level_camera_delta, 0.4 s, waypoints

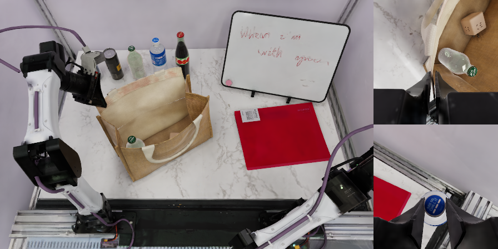R 488 733 267, 77 42 48, 52 0 -85, 29. L -296 730 490, 50 81 30, 81 -33 -48, 7. Camera 970, -3 87 48, 100 4 0

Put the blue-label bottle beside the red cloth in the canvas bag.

R428437542499455501471 L500500500500500500493
